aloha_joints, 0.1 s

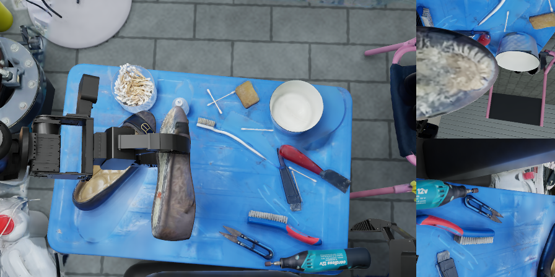R joints -20 -84 97 -99 -14 -33 8, 96 -261 96, 10 75 -66, 99 -13 0, 94. L joints -33 54 -61 -95 128 51 0, 304 32 204, -6 -92 -40, 8 -40 91, 79. Camera 171 -3 1089, 17 -1 -98, -7 -100 0
[-0.581, 0.934, -1.066, -1.665, 2.235, 0.888, 0.002, 0.84, -0.357, -1.467, 1.699, -1.723, -0.237, -0.575, 0.145, 1.00]

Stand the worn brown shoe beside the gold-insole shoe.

[-0.575, 0.892, -1.054, -1.559, 2.172, 0.946, -0.217, 0.40, -0.389, -1.508, 1.679, -1.854, -0.423, -0.476, 0.271, 1.00]
